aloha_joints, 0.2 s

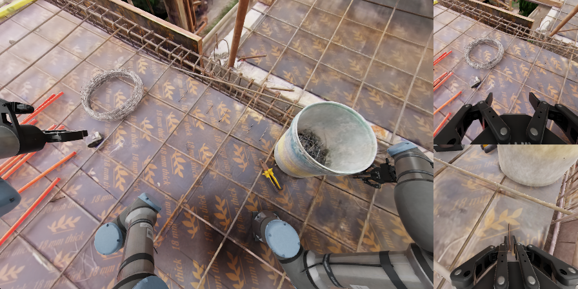R joints -149 -127 -86 -79 106 -147, 249 -870 23, 4 45 -89, 100 -9 0, 16. L joints -46 -53 -111 -85 70 42, 376 397 426, 48 -1 -88, -3 -100 0, 87. Camera 178 -109 886, 30 2 -95, -1 -100 -3
[-0.795, -0.928, -1.937, -1.488, 1.219, 0.741, 0.99, -2.595, -2.220, -1.505, -1.376, 1.842, -2.560, 0.18]

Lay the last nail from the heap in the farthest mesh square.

[-0.795, -0.928, -1.937, -1.488, 1.219, 0.741, 1.00, -2.594, -2.225, -1.506, -1.369, 1.843, -2.561, 0.17]
